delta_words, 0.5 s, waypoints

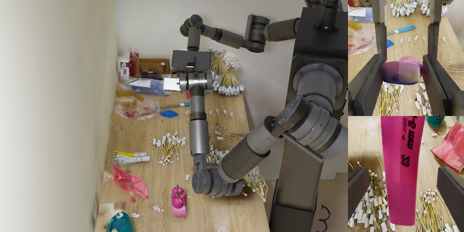R 58 1068 1687, -10 58 -81, -99 1 12, 50. L 51 1029 1644, 7 57 82, 99 3 -11, 27. Camera 1361, 0 58 82, 100 0 0

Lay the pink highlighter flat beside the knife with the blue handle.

R right 0 open 1 L right 1 up 5 away 8 tipaway 0 close 13
